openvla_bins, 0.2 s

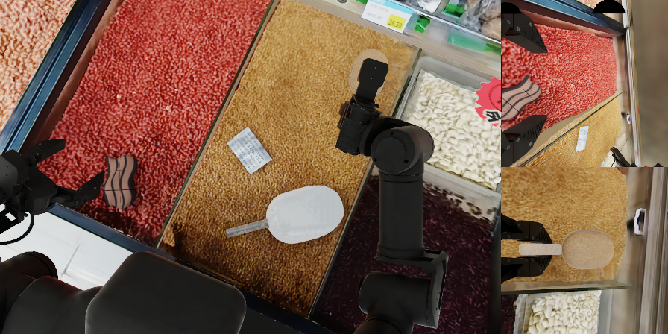R 251 -131 1082, 18 -23 96, 95 30 -10, 22. L -349 -25 992, 49 -49 73, 79 59 -14, 108. Camera 1083, 0 -26 -97

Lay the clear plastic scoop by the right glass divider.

134 116 130 128 126 134 0 128 128 128 128 128 128 255
